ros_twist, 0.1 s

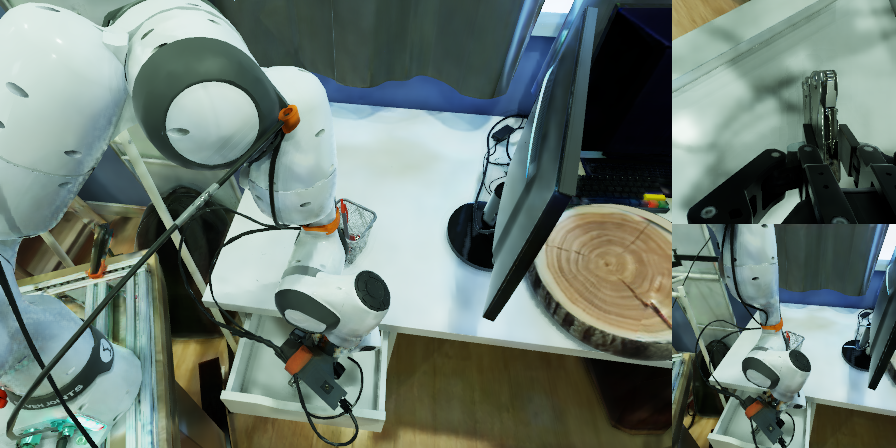R 338 -16 -99, -35 10 -93, -52 80 28, 21. Camera 303 -320 764, 20 59 -78, 95 -33 0

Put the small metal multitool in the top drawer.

twist: {linear: {x: 0.001, y: -0.003, z: -0.025}, angular: {x: 0.00, y: 0.00, z: 0.00}}
gripper: {position: 0.000}
